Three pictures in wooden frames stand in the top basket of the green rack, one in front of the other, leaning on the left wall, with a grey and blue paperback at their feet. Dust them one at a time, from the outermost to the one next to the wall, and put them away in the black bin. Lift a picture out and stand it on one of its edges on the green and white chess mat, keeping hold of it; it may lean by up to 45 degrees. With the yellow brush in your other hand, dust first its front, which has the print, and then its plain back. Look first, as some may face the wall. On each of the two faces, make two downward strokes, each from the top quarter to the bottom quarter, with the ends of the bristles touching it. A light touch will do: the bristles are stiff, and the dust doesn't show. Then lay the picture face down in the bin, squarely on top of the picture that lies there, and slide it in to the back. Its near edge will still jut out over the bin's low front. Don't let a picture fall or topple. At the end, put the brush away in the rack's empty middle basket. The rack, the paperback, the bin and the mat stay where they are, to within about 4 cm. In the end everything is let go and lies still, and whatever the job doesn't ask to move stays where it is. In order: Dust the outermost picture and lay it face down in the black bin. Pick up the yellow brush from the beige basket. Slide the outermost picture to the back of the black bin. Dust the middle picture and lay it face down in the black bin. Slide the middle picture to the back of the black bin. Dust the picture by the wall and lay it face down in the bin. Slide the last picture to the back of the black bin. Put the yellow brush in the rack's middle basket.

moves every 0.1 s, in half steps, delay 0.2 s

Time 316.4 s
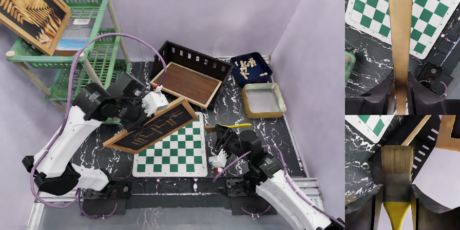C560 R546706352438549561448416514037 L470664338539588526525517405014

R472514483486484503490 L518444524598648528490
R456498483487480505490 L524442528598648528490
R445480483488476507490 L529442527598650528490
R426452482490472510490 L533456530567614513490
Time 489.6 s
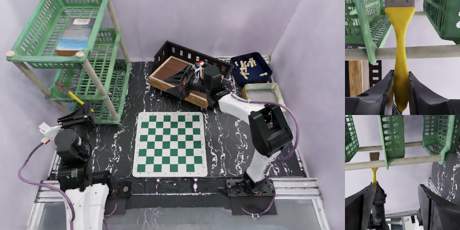C560 R491677392410514541512599493060 L421657356471509595504401511017

L497486524494502497490
L498488522495502496490
L497488515
L491488512498498496490
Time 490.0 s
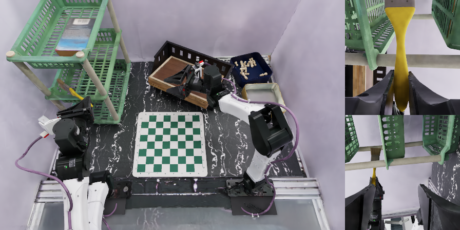C560 R491677392410514541512599493060 L420656359470514595503401515017

L487488509
L489486509501498497490
L495488507
L501490506
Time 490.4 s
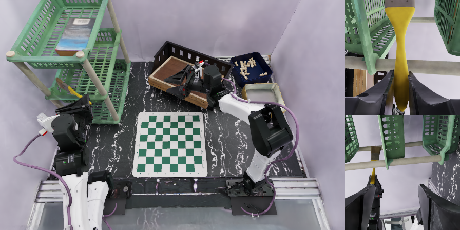C560 R491677392410514541512599493060 L417655361468516593502402518017

L505490504
L504490503
L504488503
L504490503
L504490503
L502492504
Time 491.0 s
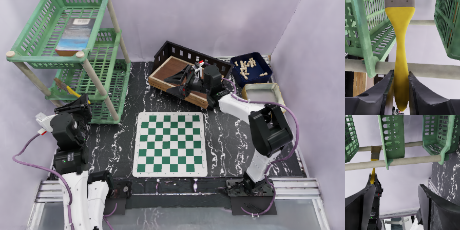C560 R491677392410514541512599493060 L418655361468516593501402518017

L501494502
L500492500
L500492500
L500492500
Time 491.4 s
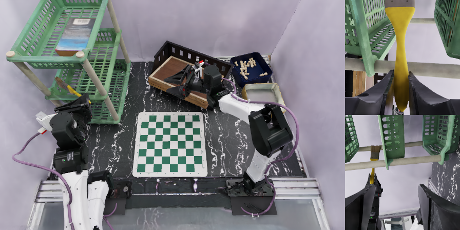C560 R491677392410514541512599493060 L418655361469517594501402518017

L500494500
hold
hold
hold
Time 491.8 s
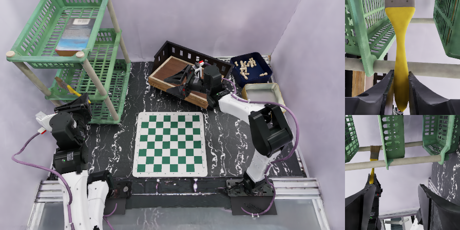C560 R491677392410514541512599493060 L418655361469516594501402517017

hold
hold
hold
hold
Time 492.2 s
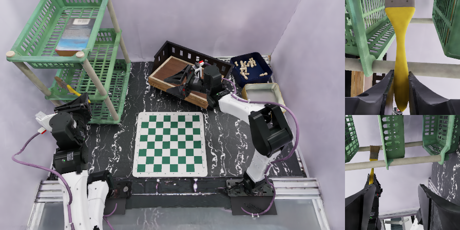C560 R491677392410514541512599493060 L418654361469516594501401517017

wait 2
L504494516503510501490
L508486532506522503490
L493492557501520502490
L478502572496518502490
L477512582492514502490
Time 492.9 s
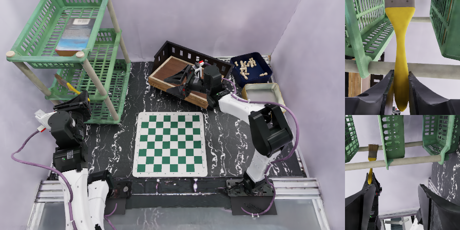C560 R491677392410514541512599493060 L416653365472514595500401515017

L477514582490512503490
L487502555496510505490
L488502552493506504490
L489512554490502503490
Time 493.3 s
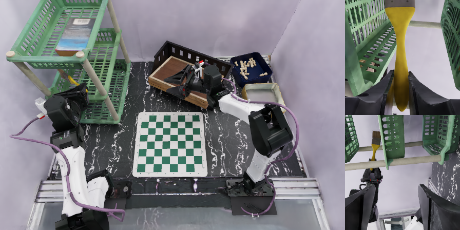C560 R491677392410514541512599493060 L412659378477524594497403524017

L493502541493502504490
L496516543486500503490
L501528536482498501490
L503516526486498503490
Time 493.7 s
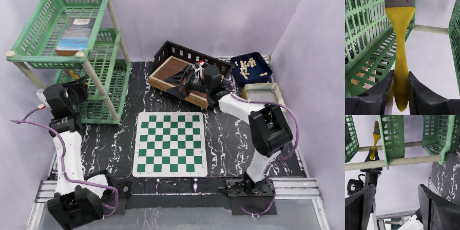C560 R491677392410514541512599493060 L410662386478530593496405529017

L503528521480496502490
L499538514477494499490
L501538513477494499490
L500538509478496498490
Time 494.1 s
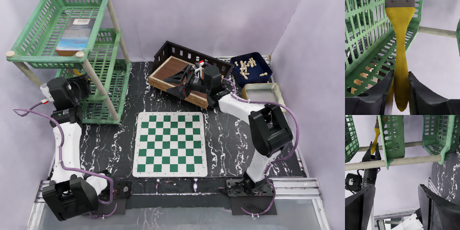C560 R491677392410514541512599493060 L411663392478535591496406535017

L500536504478496498490
L501532502480496497490
L503528501483496498490
L505528502485496497490
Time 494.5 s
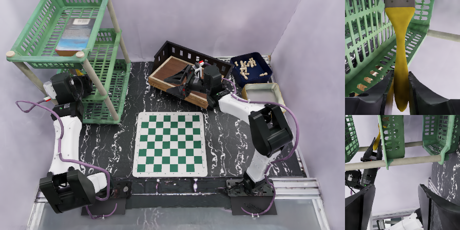C560 R491677392410514541512599493060 L411666394478541589495409541017

L504528503485496497490
L503524501485496497490
L501518497487498498514
L498516492490498499513
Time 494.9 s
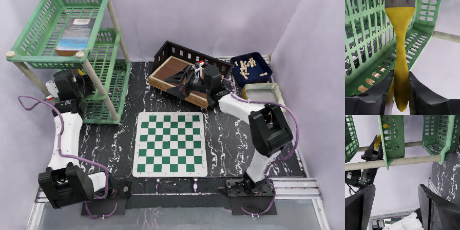C560 R491677392410514541512599493060 L412668396478544587494410544017

L499514489491498500512
L499516489491498500500
L499516489491498500500
L500514491493498499500
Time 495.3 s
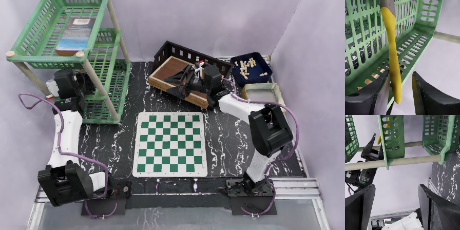C560 R491677392410514541512599493060 L412668396478545586494411545030

L501510493495498498500
L500506496
hold
hold
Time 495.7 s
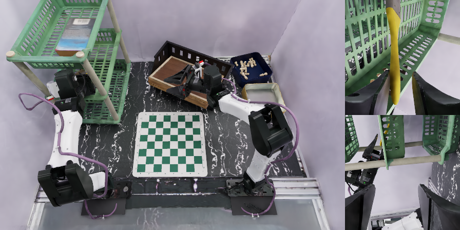C560 R491677392410514541512599493060 L412670395477548585493412548030

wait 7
L500500488495504503500
L500502479489506506500
L494492473488506507500
L490482474491508509500
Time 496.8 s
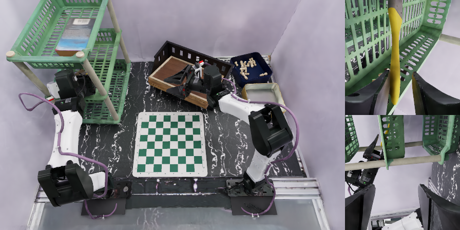C560 R491677392410514541512599493060 L412670394477550584493413550030

L489466481503508510500
L488458486514508508500
L500450484527510508500
L508440482540512506500
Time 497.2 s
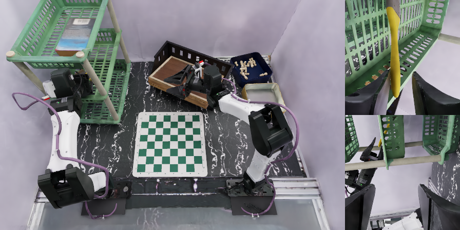C560 R491677392410514541512599493060 L410665391476547585496412548030

L512462468540514506500
L513490461533512502500
L506504444523506501500
L503504432517500502500
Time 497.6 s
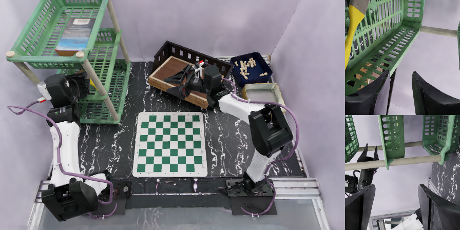C560 R491677392410514541512599493060 L411659385478531592499405532030

L501498452512500500500
L501498444510494501500
L499512441503488501500
L498530455496488497500
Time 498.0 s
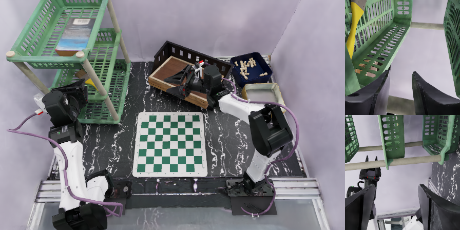C560 R491677392410514541512599493060 L412654375475520595501402521030

L509536454492492498500
L519536460491496496500
L524548464486500496500
L519550476485500494500
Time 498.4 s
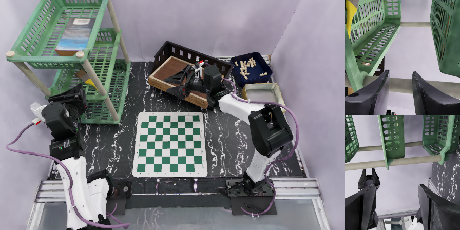C560 R491677392410514541512599493060 L415652366471515595502401516030

L505540481487498498500
L498536483489496497500
L498530483492496498500
L498526483495496498500
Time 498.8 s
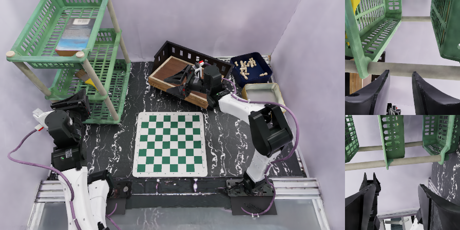C560 R491677392410514541512599493060 L417652362472515595502401516030

L496528489495498498500
L495530491492498498500
L496530493492498498500
L496526493492498498500
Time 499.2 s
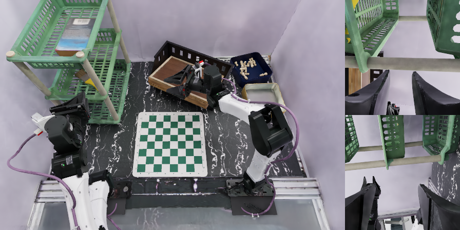C560 R491677392410514541512599493060 L417651358470512595502401513030

L497526495492498498500
L496526500492500498500
L496528505492500498500
L495526507492500498500
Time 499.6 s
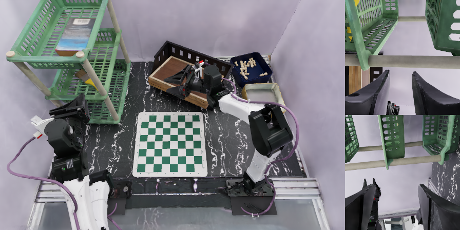C560 R491677392410514541512599493060 L418651356470512595502401513030

L498526508492500498500
L498526508492500498500
L498526508492500498500
L499522507492502498500
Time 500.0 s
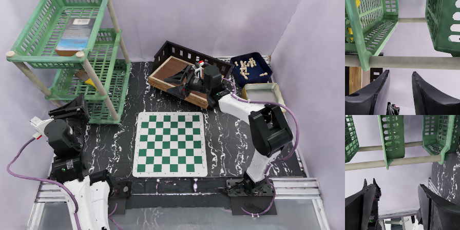C560 R491677392410514541512599493060 L417652356469513594502401514030

L498514505
L498508505
L500504504
L504502503
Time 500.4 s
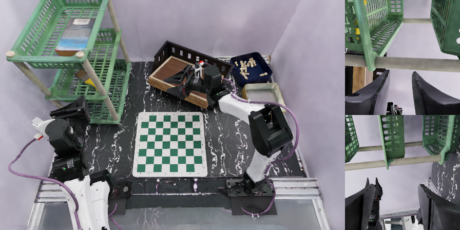C560 R491677392410514541512599493060 L416654356468515594501401516030

hold
hold
hold
hold
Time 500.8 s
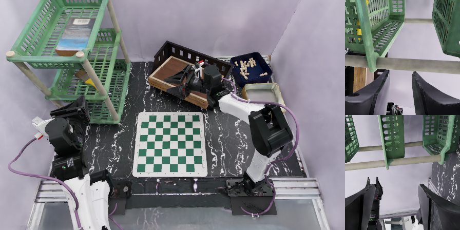C560 R491677392410514541512599493060 L417654357469516594501401517030

hold
hold
hold
hold
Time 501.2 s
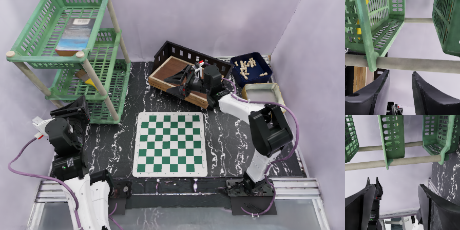C560 R491677392410514541512599493060 L417654357470516594501401517030

hold
hold
hold
hold
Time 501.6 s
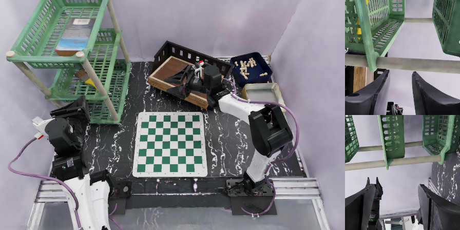C560 R491677392410514541512599493060 L417654357470516594501401517030

hold
hold
hold
hold
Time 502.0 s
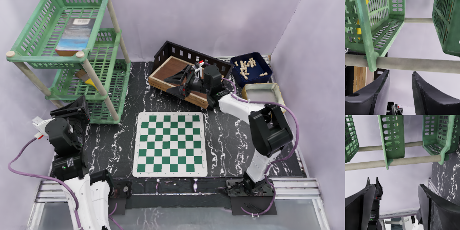C560 R491677392410514541512599493060 L417654357470516594501401517030

done
